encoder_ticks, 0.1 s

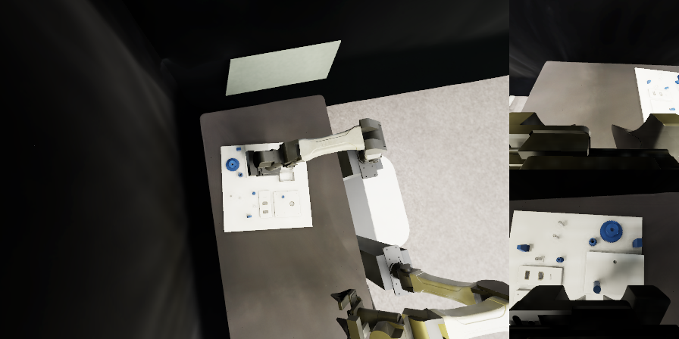R joints -4 115 92 -43 -1 1, 440 -275 69, 41 -2 -91, -7 -100 -1, 34. L joints -1 71 72 -42 0 -1, 332 244 223, 74 -2 -67, -1 -100 2, 73. Camera 520 -124 1058, -2 -16 -99, -98 20 -1
2007,3354,3097,1559,2041,2059,34,2040,2859,2862,1568,2053,2036,73

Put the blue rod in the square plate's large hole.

2003,3364,3114,1566,2044,2048,34,2040,2859,2862,1568,2053,2036,73
